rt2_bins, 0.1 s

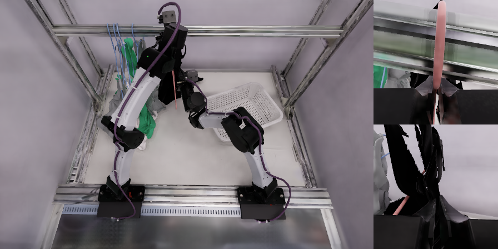R 492 54 274, 89 24 39, 30 -95 -8, 6. L 468 86 415, 93 14 -34, 17 -99 5, 4. Camera -178 4 957, 50 2 -87, 2 -100 -1

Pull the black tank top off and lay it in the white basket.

0 125 128 125 126 129 129 255 127 127 128 128 128 128 255
